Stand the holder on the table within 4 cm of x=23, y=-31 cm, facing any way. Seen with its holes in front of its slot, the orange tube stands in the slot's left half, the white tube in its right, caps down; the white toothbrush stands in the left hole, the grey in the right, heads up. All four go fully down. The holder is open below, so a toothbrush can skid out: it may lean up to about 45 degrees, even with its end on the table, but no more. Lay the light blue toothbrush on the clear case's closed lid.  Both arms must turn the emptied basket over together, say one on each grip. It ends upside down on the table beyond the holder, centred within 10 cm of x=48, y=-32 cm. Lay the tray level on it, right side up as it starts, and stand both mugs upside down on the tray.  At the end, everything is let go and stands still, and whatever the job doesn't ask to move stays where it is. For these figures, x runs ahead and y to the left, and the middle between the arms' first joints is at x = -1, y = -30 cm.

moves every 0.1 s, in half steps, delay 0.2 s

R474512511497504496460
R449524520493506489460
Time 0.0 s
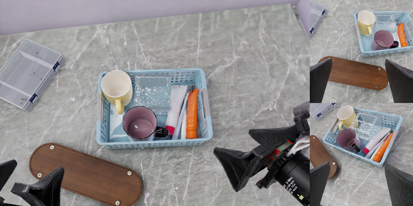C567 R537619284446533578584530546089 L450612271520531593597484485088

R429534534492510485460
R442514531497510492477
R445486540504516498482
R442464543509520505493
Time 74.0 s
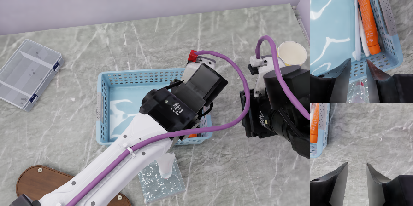C567 R557649305492584553598496521030 L517656308517585550595499470026

R512484516491494505500
R510482515493496505500 L502502498
R510484517494496503500 L502504498
R512484516494498503500 L502504498
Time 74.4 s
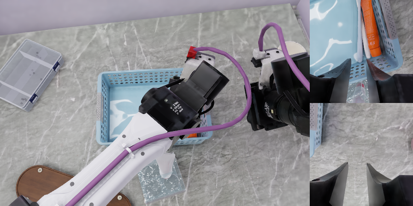C567 R560650307492588547597497523030 L517654310516583553596500472026

R510484515496498503500 L502502498
R507482511
R503482508
R499480508501500506500
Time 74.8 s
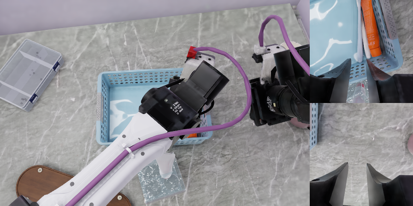C567 R562650309493590544597496524030 L517654310516583553596500472026

R499478508503502506500
R499478510503502506500
R501478508503502506500
R501482508503502506500
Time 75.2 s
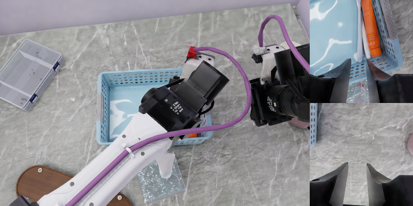C567 R562650308492590543597497525030 L517654310516583553596500472026

R500490504
R498496500
R498496498
R498496500
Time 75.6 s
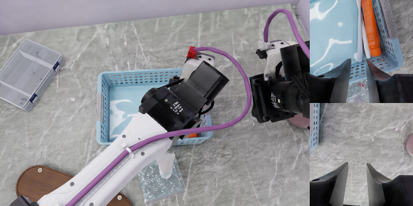C567 R563648310490589544597499524030 L517654310516584553596500472026

hold
hold
L494524499487502488491
L484544500474504479492
L478564499465504472494
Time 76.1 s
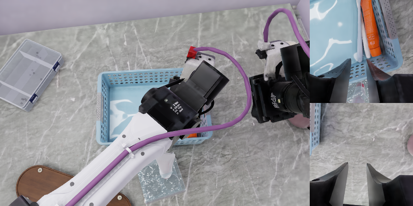C567 R562648309490589544597499524030 L517654309516584552596499471025

L465576504458504467500
L467578506458504463500
L478578501456506460500
L493560495469508470500
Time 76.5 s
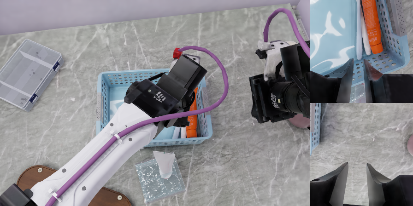C567 R562648309490589544597499524030 L513661310526589539595484472018

L503538490480508479500
L507518489492508487500
L509506491497506492500
L511526493499504494500
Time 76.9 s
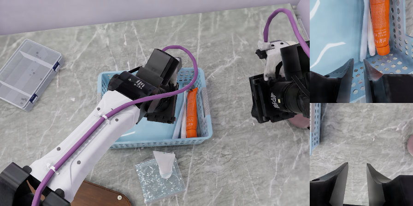C567 R562648309490589544597499524030 L510669310537590525592469476018

L513546492
L517562490
L523568493
L527572495
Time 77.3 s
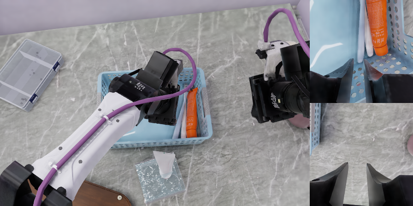C567 R562648309490589544597499524030 L511671309540589523591466475018

L529572491
L523552493
L515532496
L506518499
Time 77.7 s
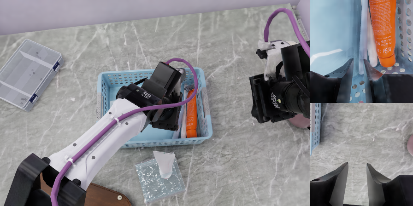C567 R562648309490589544597499524030 L514681309540589523590466473018

L500520496
L499518494
L499518494
L497518494
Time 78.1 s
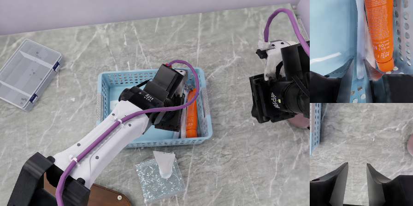C567 R562648309490589544597499524030 L516682309542588524590465473018

L495516493
L493514493
L493510495
L495508495
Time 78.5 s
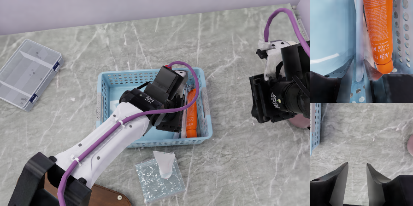C567 R562648309490589544597499524030 L516683309542587524589464474018

L495508495
L495508495498500504482
L494508497498500504482
L495506495498500504489
